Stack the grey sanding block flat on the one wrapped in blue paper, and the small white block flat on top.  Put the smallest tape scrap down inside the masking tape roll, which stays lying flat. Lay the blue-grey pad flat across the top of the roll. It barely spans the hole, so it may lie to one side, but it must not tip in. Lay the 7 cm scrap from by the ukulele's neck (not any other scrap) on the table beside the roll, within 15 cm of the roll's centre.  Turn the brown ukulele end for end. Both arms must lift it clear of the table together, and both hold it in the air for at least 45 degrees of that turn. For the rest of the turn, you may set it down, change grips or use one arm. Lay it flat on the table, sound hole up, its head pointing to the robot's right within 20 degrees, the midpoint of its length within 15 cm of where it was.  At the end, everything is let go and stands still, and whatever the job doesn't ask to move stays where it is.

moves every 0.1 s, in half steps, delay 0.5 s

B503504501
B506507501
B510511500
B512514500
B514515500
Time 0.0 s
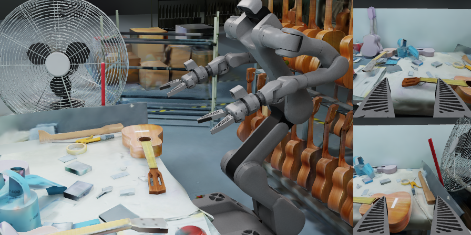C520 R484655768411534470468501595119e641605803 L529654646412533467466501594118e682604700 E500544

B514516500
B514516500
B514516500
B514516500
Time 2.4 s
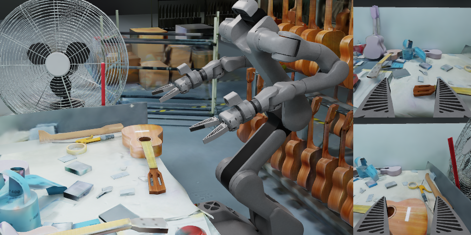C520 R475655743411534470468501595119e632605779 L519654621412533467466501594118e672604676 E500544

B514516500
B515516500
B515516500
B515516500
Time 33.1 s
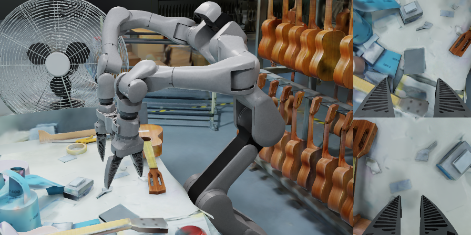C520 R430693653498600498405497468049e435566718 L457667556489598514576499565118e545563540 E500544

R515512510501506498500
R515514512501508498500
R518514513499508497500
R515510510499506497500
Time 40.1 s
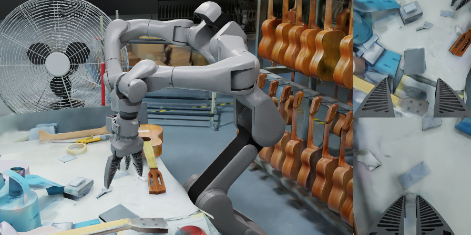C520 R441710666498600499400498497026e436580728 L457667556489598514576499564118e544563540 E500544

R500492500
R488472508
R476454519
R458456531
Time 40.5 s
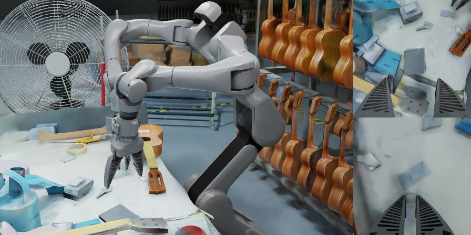C520 R441710666498600499400498497026e436580728 L457667556489598514576499564118e544563540 E500544

R447468538
R446476546
R445478545
R445482545
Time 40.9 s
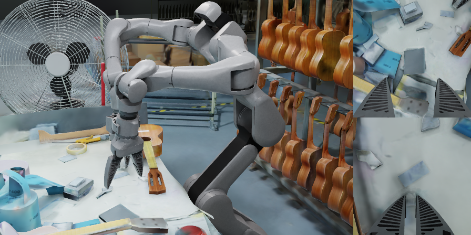C520 R440706668499600499400499497026e437577730 L457667556489598514576499564118e544563540 E500544

R443486545
R442490540
R441492538
R442494540
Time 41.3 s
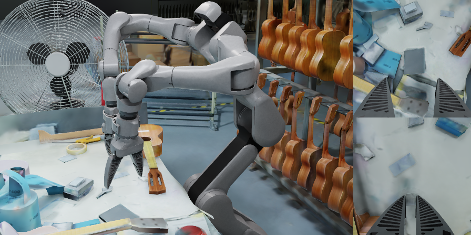C520 R430701675499600499400499497026e438572737 L457667556489598514576499564118e544563540 E500544

R442494540e512504530
R443496538e511506528
R448500542
R447502544
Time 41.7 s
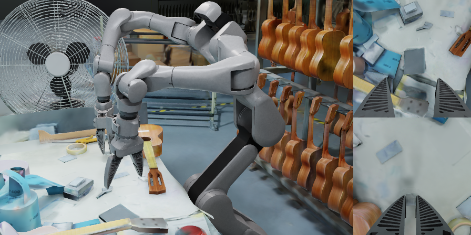C520 R419699685499600500400499497026e440569744 L457667556489598514576499564118e544563540 E500544

R442500540
R442502540
R444502541
R446504542
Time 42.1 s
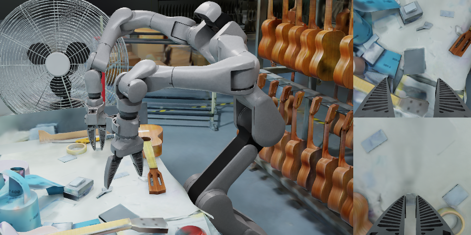C520 R409699693499600500400499497026e442569748 L457667556489598514576499564118e544563540 E500544

R445508544e504522508
R471508527e502520507
R478510524
R469508525
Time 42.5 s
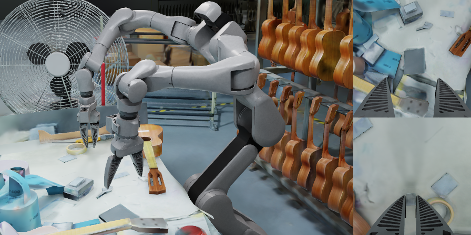C520 R397699701498600499400498497026e443570750 L457667556489598514576499564118e544563540 E500544

R466508528
R485508518
R488508515
R486508516
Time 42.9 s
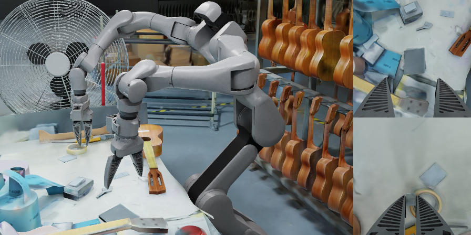C520 R389700708498600499400498498026e443572751 L457667556489598514576499564118e544563540 E500544

R486506516
R491506514
R491506512
R493506512
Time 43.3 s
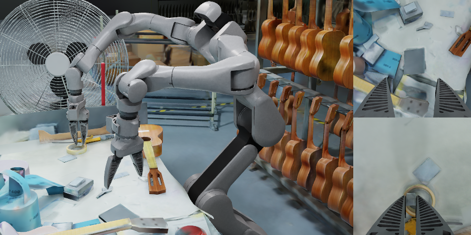C520 R384701711498600499400498498026e443574751 L457667556489598514576499564118e544563540 E500544

R494506511
R494506511
R492504510
R495504507
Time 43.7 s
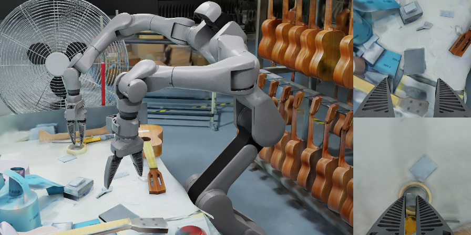C520 R381701713498600499400498498026e443575750 L457667556489598514576499564118e544563540 E500544

R499504504
hold
hold
hold
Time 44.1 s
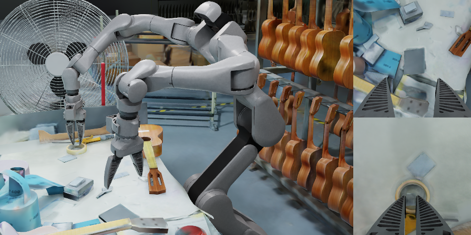C520 R380702715498600499400498498026e443576750 L457667556489598514576499564118e544563540 E500544

R499516502
R496532499
R495534496
R497530497
R499520497
R500514496
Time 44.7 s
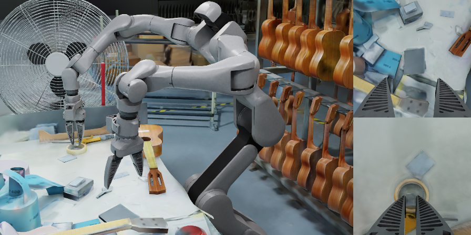C520 R380703716498600499400498498026e442577749 L457667556489598514576499564118e544563540 E500544

R498508493
R498504493
R498502493498500499514
R498500493498500499509
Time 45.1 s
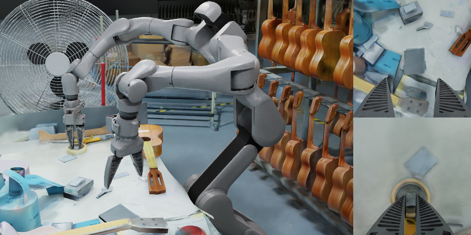C520 R379709716498600500400498497026e442580748 L457667556489598514576499564118e544563540 E500544

R502500494
R502500494
R501500496
hold
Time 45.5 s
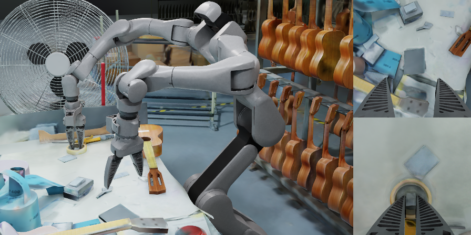C520 R379710716498600500400498497031e442581747 L457667556489598514576499564118e544563540 E500544

R501474498
R498446499
R503440497499490502500
R510448491501478503500
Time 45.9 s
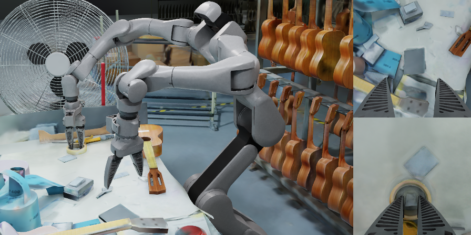C520 R379710716498600500400498497035e442581747 L457667556489598514576499564118e544563540 E500544

R524470475502468501500
R530488464500464500500e505490510
R538498461500462500500e505496510
R540500462500462500500
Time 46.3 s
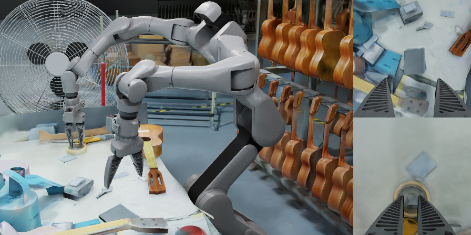C520 R380702714499600499400499494035e442577749 L457667556489598514576499564118e544563540 E500544

R540498462500460500500
R538498461502460501500
R537498458502462501504
R536500460499462502500
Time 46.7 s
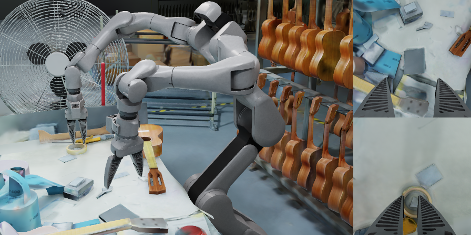C520 R386699707499600498404499470035e443572751 L457667556489598514576499564118e544563540 E500544

R536500462499460502500e499496497
R538500461500460500500
R541500458500462500500
R541500460502460501500
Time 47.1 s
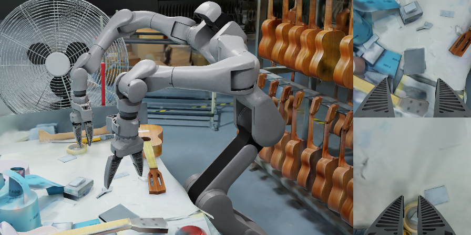C520 R393699700500600498414499448036e443570751 L457667556489598514576499564118e544563540 E500544

R538500461502460501500
R538502461500460500500
R538502461500460500505
R538500461499462502505
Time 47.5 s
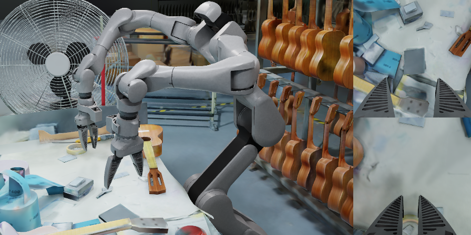C520 R402699690500600497434498425038e442568749 L457667556489598514576499564118e544563540 E500544

R536500460501462503500e492504480
R536500460502460501500e491506478
R544506463501460498500
R544504463500460500500
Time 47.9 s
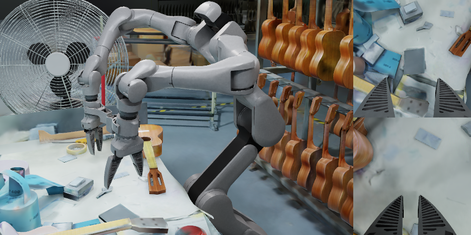C520 R410699681501600498457498410040e441567745 L457667556489598514576499564118e544563540 E500544

R541502458500460500500
R540502455500460500500
R540502457500460500505
R540502457500460500505
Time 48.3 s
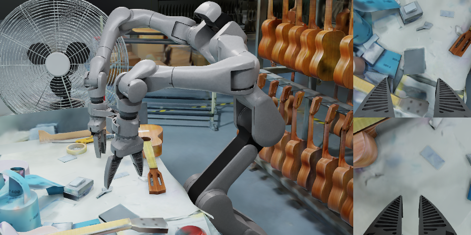C520 R417698673501600498483498401042e439567740 L457667556489598514576499564118e544563540 E500544

R541502458499460502500
R539504459499462502500e494512464
R540504462500464500500e494516464
R534508472503468499500
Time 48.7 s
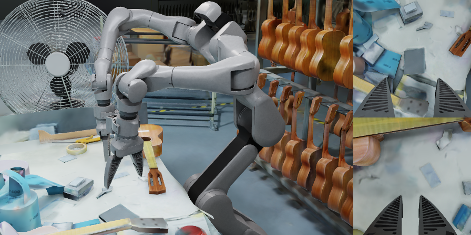C520 R425698664502600498511498401044e437566733 L457667556489598514576499564118e544563540 E500544

R523506479502474501500
R511514487501482503500
R505522493500488500500
R502522494500490500500
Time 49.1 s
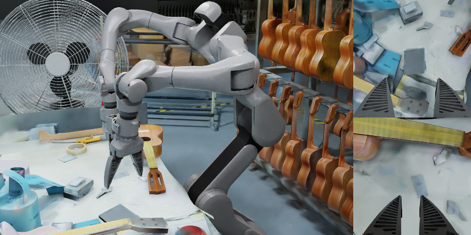C520 R434698654502600498536497407046e436567726 L457667556489598514576499564118e544563540 E500544

R501518498500492500500
R503516499500494500500
R500514500499494502500
R500514500499494502500
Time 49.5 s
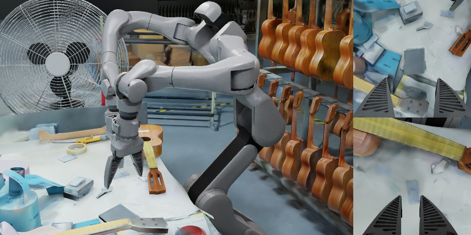C520 R437700651502600499549498413046e435568721 L457667556489598514576499564118e544563540 E500544

R499514502502494501500
R499514502
R497510503
R497506503
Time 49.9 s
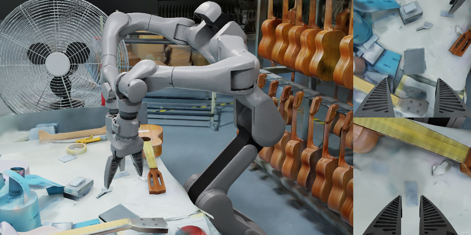C520 R438703650502600498552498415046e435570719 L457667556489598514576499564118e544563540 E500544

R497504503
R497504503
R497504503
R497504503
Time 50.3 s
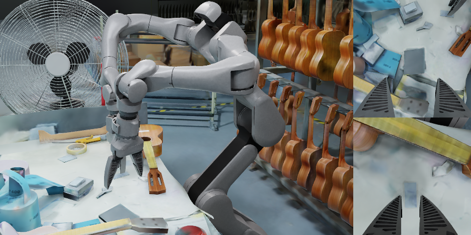C520 R438704649502600499554498416046e435571718 L457667556489598514576499564118e544563540 E500544

hold
hold
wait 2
R502512501500498500500
R503522503500496500500
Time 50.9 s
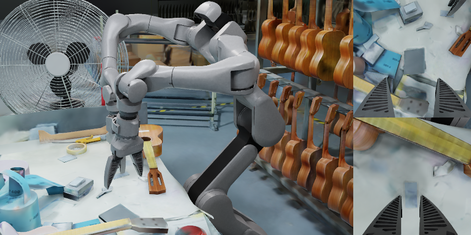C520 R438705650502600499555498416046e435572717 L457667556489598514576499564118e544563540 E500544

R503522503
R504518501
R502514501
R498510499
R497506497
R499504497
R498502499498500499495
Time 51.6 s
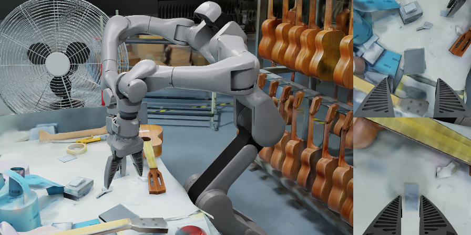C520 R438708650502600499556498417046e435573717 L457667556489598514576499564118e544563540 E500544

R496500499498500499495
R496500499500502500495
R498500499499500502495
R500498500500500500495
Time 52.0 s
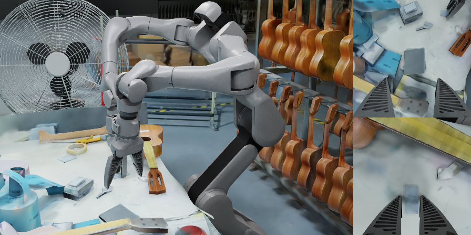C520 R439710650502600500556498417046e435575717 L457667556489598514576499564118e544563540 E500544

R498498499500500500495
R497500501500500500495
R500500500500500500495
R500500500500500500495
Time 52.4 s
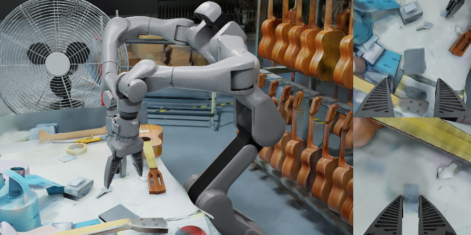C520 R439710650502600499557498418037e435575717 L457667556489598514576499564118e544563540 E500544

R500500500500500500495
R500500500500500500495
R500494500500500500509
R500490500
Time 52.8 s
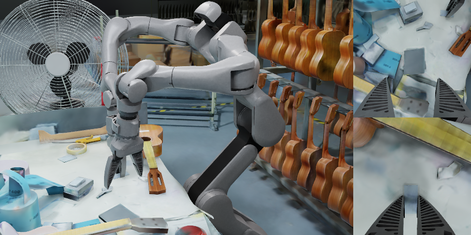C520 R438710650502600499556498417032e435575717 L457667556489598514576499564118e544563540 E500544

R487476512500506500500
R476462525500510500500
R457472540500514500500
R450486548500516500500
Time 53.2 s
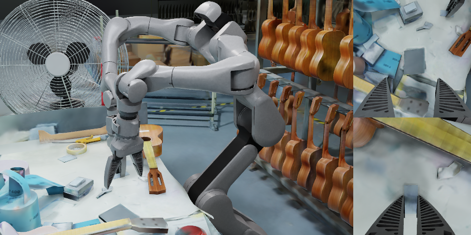C520 R438710650502600499557498418031e435574718 L457667556489598514576499564118e544563540 E500544

R448494549500518500500
R448494547500518500500e505508549
R448494547498518499500e507510550
R448496549498518499500
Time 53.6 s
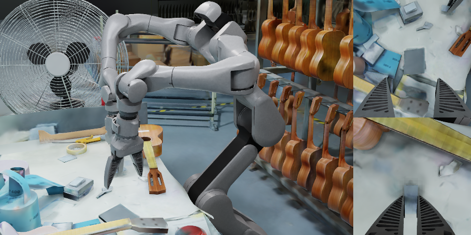C520 R433705655502600499552498415031e436571722 L457667556489598514576499564118e544563540 E500544

R447498551500516500500
R445494550500516500500
R445494550500516500500
R446496548500518500500
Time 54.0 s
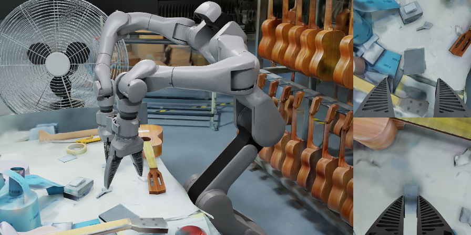C520 R423704665502600499541498409031e437570731 L457667556489598514576499564118e544563540 E500544

R448496547498518499500e510514531
R450494548498518499500e510516529
R449498551500518500500
R449498551500516500500
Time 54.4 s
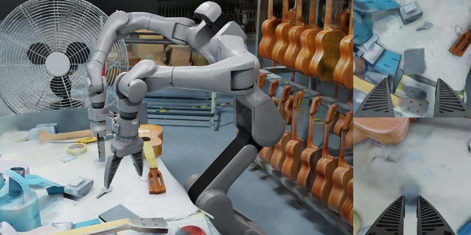C520 R414703675501600499532499405031e438571738 L457667556489598514576499564118e544563540 E500544

R452498548501516498500
R452498548499518497500
R452500548498518499500
R453500551500518500500
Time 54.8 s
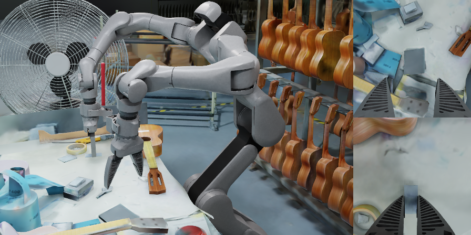C520 R401702686501600499518499402031e440573743 L457667556489598514576499564118e544563540 E500544

R476502530501510498500
R480502525499510497500e501520503
R475502527499510497500e501524503
R473504533501512498500
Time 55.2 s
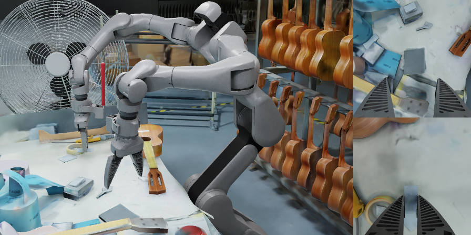C520 R390700696500600498507498400031e440574745 L457667556489598514576499564118e544563540 E500544

R487504517500506500500
R490500509498504499500
R485498511498506499500
R483500511
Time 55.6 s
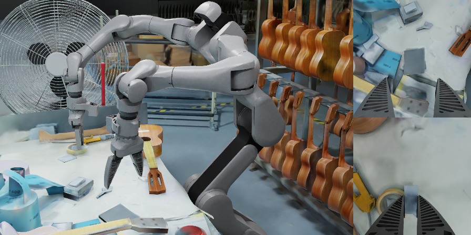C520 R384700703501600498499498400031e441577745 L457667556489598514576499564118e544563540 E500544

R490500505498504499500
R493502502
R494500500498504499500
R494500500
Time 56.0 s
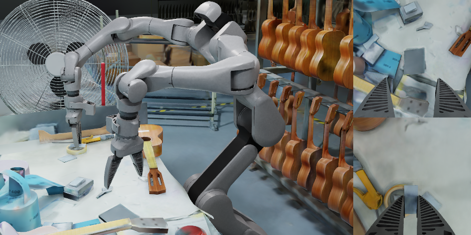C520 R381700708501600499494499400031e441579745 L457667556489598514576499564118e544563540 E500544

R494500500
R494502500498502499500
R496502499
R500500494
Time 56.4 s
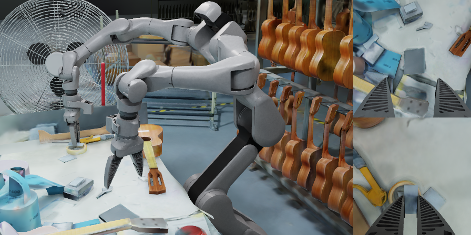C520 R378700710501600499492499400031e441580744 L457667556489598514576499564118e544563540 E500544

R501500492
R501500492
R501500492
R502500490
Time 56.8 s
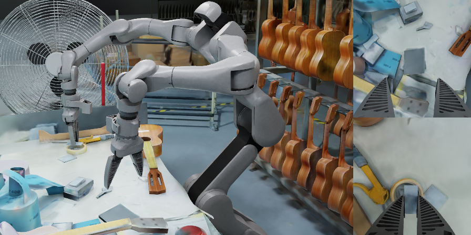C520 R377700712501600499490499400031e440581744 L457667556489598514576499564118e544563540 E500544

R500502494
hold
hold
hold
hold
